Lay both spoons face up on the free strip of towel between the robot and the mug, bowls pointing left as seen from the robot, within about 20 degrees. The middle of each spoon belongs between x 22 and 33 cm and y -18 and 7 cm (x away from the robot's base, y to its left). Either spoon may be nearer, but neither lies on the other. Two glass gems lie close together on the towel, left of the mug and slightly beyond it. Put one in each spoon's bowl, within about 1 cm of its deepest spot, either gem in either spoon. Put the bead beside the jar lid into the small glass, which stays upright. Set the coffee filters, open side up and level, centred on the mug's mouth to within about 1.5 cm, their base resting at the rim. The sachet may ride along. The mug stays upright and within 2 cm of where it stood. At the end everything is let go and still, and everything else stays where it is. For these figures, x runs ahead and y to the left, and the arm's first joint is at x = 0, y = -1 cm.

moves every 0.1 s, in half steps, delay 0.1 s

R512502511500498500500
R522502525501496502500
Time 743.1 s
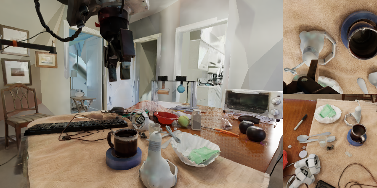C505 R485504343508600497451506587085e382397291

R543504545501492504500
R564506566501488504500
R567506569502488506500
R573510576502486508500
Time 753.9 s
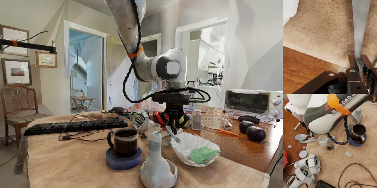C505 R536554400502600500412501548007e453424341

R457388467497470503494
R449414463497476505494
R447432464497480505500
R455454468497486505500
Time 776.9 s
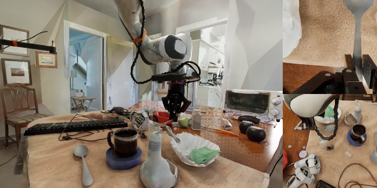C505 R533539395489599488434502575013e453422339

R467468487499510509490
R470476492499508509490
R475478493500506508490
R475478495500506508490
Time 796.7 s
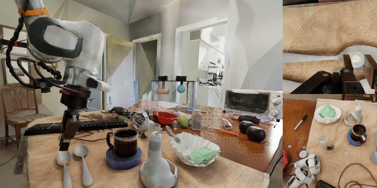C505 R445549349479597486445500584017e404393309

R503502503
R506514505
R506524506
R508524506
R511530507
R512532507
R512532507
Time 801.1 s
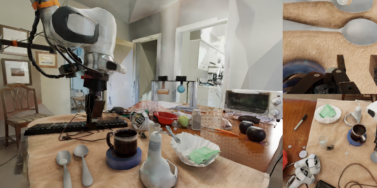C505 R463535365491599495444499583031e403393308

R543500552498504501500
R547520557500504500500
R558534568501504498500
R564554573503502495500
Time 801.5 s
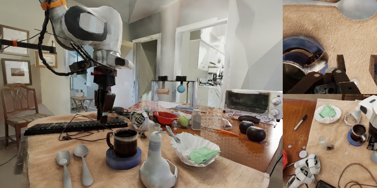C505 R470536371494600497445500583031e408394312

R561566569503502495500
R553572563503504495500
R535558548
R529552541
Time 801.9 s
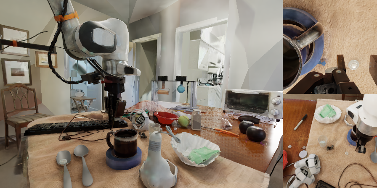C505 R476543377497600498445500583031e417396319

R524546537501504498500
R523540535
R519534528
R516532524502502499500
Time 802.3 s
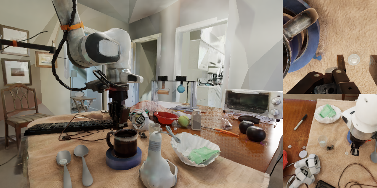C505 R479548380499600499445500583031e423398323

R515528523
R515528521
R514526519
R514526519
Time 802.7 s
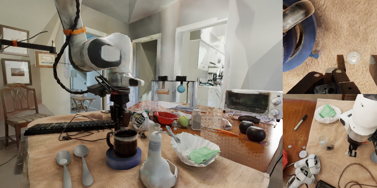C505 R480551382499600500444500583031e426400326

R514526519
R513522517
R510518514
R510512512
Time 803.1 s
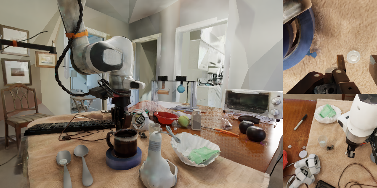C505 R481553383499600500444499583031e428401327

R507510510
R507508510
R507508508
R507508508
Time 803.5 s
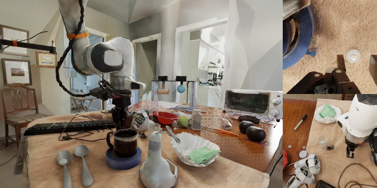C505 R481554383499600500445499583031e429402328

R504506505
R501504504
hold
hold
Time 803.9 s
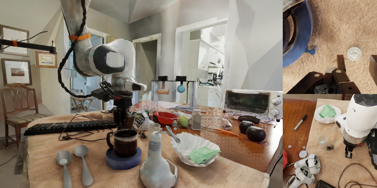C505 R482555384499600500446500584031e430402329

R496498501
R496498501
hold
hold
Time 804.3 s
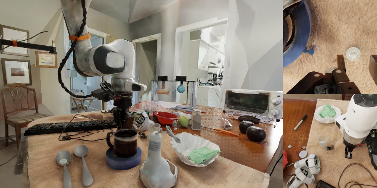C505 R482555384499600500445500584031e430402329

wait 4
R500510500
R500522500501500498500
R500530500
R500538500
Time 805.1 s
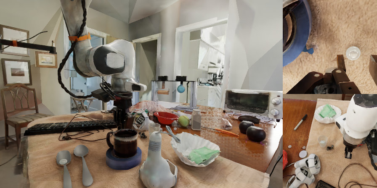C505 R482556384500600500445500584031e431403330

R498536499
R498530501
R498524501
R501518502
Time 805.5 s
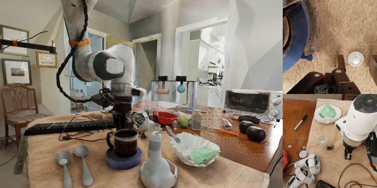C505 R482560384500600500445500584031e433404331

R501516502
R503516503
R503514503
R503514503
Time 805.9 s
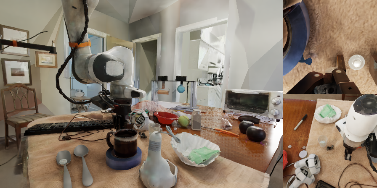C505 R482561384500600500445500584031e434405332

R503514503500500500470
R503514503500500500470
R503514503500500500473
R503512503500500500482
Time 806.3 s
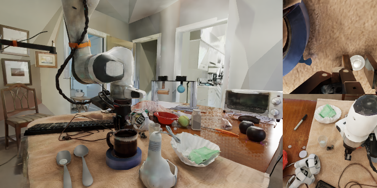C505 R482561384500600500445500584016e434405332

R502512501498500501484
R502512501498500501484
R502512501499502502484
R501512502
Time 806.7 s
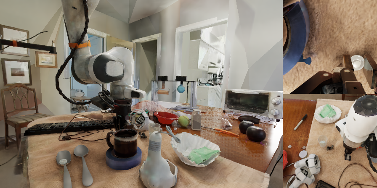C505 R482561384501600500445500584016e433405332

R501512502
R500512500
R500512500
R495498497
R492484494
R468462478
R445442462
R423430446497502505490
R407424434496502507490
R401422428496502507490
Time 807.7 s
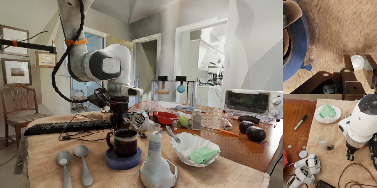C505 R475556380499600499446500584016e427401328

R397432423498502507490
R399444422
R406456426497498505490
R428466442
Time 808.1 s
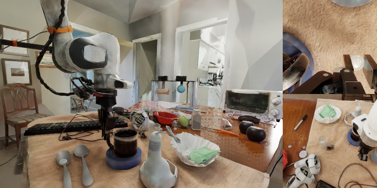C505 R464551372498600498447500585016e418397321

R439474452
R445480458
R448486459
R454486466499498504490
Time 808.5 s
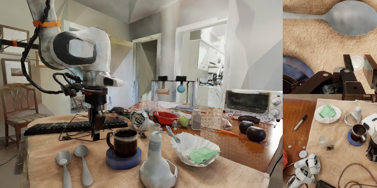C505 R459550369497600497447501585016e413395317

R460488470
R465488473
R465490475
R468490476
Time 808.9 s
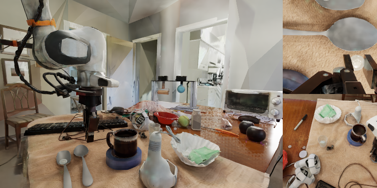C505 R456551366496600497448501585016e411394316

R470492478
R470492478
R474492483
R479490486
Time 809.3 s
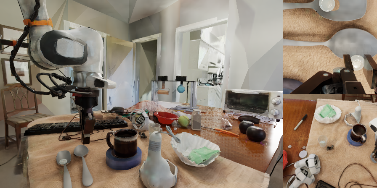C505 R454552364495600496448501585016e411394315

R484488488
R486488490
R486488490
R486488490
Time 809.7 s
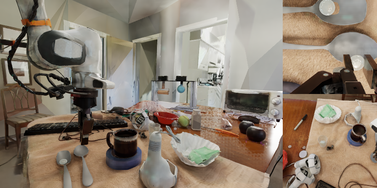C505 R452552364495600496447500585016e409394315

R489488491
R494490494
R498492494
R501496498
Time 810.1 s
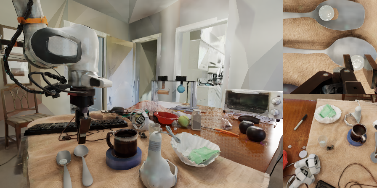C505 R451550363496600498446500584016e407394313

hold
hold
R502504499
R502504499
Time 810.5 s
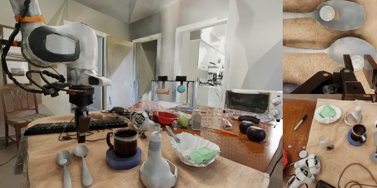C505 R451550363496600498447500585016e406393312

R502504499
R502504499
R500504500
R501504502
R501504502
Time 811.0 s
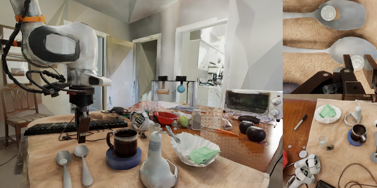C505 R451550363496600498447500585016e406394312

R501504502
hold
R503500503
R503500503
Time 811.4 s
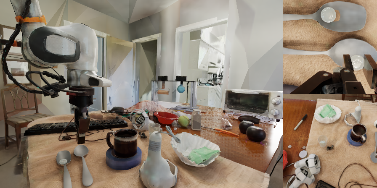C505 R451550363496600498447500585016e407394313

hold
hold
hold
hold
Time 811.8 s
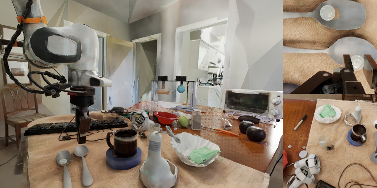C505 R451550363495600497447500585016e408394313

hold
R501510498
R503518495
R503520495
R506524498
R507524502
R509526503
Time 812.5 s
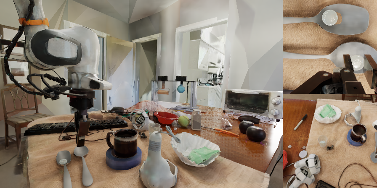C505 R451553362494600496447500585016e410394315

R509522503
R507522504
R507520504
R507518504
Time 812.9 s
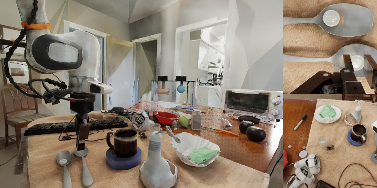C505 R451556361494600496447500585016e413395318

R507516504
R506512505
R506508505
R506504505
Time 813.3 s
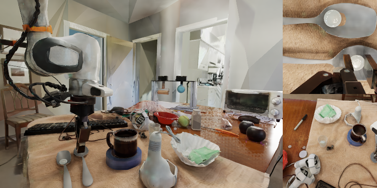C505 R451557361493600496446500584016e415395319

R506502505
R506502505503500495514
R503502503501500496507
R500502500501500498507
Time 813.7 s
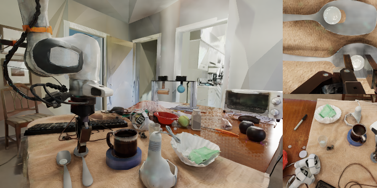C505 R452557362495600497446500584023e416396319

R499502498
hold
R499500496
R499500496
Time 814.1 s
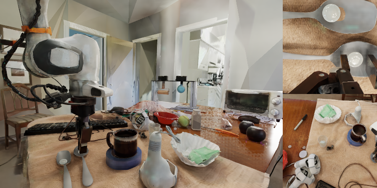C505 R452558362496600497446500584023e416396320

R497500497
hold
hold
hold
hold
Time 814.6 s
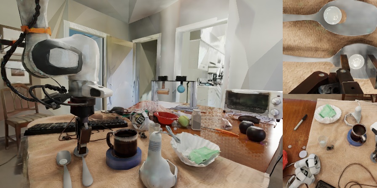C505 R452558362496600497446500584023e415396319

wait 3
R501488502
R501480502
R503464503
R503450503
R522434518
R542420533
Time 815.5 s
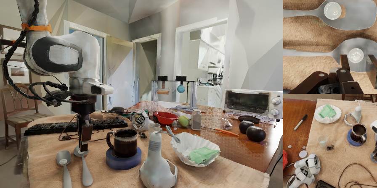C505 R454554363496600498447500585023e413395317

R559424549
R569434556
R574446557
R553466538
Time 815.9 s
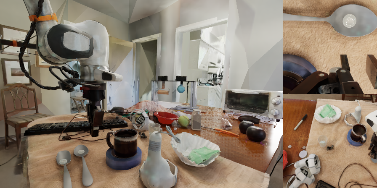C505 R464543371498600500447499585023e409394314

R556476539497498503500
R563484541495498504500
R574484551495498504500
R562490538493498504500
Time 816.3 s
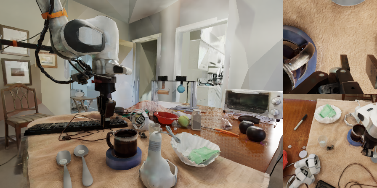C505 R470539377499600501447498585023e411394315

R569492540493498504500
R574494542493496504500
R582490550492496502500
R565496537492496502500
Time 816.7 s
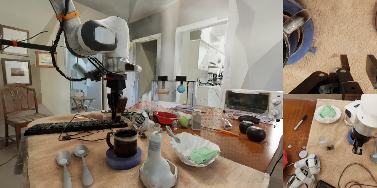C505 R479537383499600501447498585023e416396319

R569496540493498504500
R574496542493498504500
R584492550492498502500
R568496538492496502500
